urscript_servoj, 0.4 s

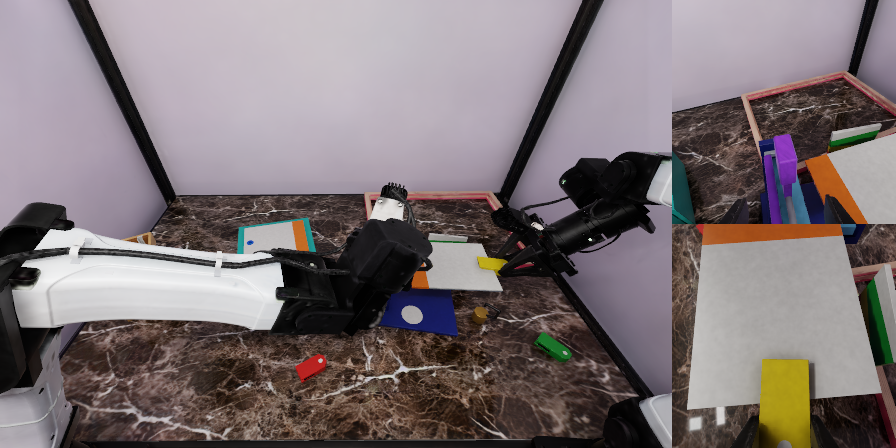R joints 1 84 67 -68 -40 -82, 268 -303 177, 9 65 -75, 99 -16 -3, 28. L joints -75 115 90 -2 -51 -21, 269 -86 242, 90 -33 -29, -35 -94 0, 44. Camera -89 1 581, 76 1 -65, 0 -100 -1
servoj([0.0205, 1.4738, 1.1697, -1.1935, -0.7053, -1.4233]) # right
rq_move(178) # right
servoj([-1.3138, 2.0053, 1.5709, -0.0301, -0.8981, -0.3593]) # left
rq_move(130) # left

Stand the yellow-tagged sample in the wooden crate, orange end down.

servoj([0.0205, 1.4738, 1.1697, -1.1938, -0.7067, -1.4233]) # right
rq_move(255) # right
servoj([-1.3130, 2.0109, 1.5738, -0.0226, -0.8876, -0.3551]) # left
rq_move(129) # left
